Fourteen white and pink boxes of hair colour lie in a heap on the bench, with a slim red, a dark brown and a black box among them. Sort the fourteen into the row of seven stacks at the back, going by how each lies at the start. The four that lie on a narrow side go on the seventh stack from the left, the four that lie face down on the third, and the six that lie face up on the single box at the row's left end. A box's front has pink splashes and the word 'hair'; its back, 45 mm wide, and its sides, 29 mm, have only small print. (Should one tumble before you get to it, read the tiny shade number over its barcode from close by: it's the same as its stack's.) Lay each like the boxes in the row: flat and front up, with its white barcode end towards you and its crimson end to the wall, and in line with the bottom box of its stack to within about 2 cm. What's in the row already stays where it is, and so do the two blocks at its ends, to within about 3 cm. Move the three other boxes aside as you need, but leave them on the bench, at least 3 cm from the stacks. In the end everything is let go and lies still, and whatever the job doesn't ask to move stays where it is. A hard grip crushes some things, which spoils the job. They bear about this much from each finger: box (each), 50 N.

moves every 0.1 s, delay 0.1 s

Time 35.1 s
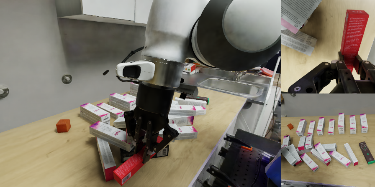C520 R499568317484598485576503435022e607437329

R493541482495503500490
R495520486496502500490
R496505488497501501490
R497496489
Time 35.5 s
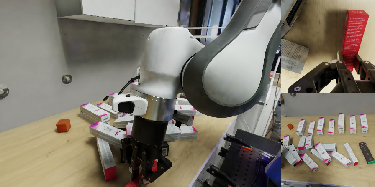C520 R498582315484597482573499432022e592440334

R499493490
R500493490
R501493491
R502494492
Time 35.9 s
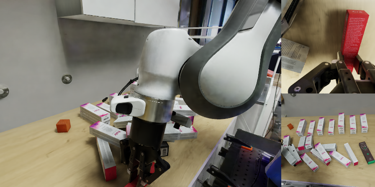C520 R497582314484597481573499431022e591441334

R502494495
R502495499
R503497501
R503499503
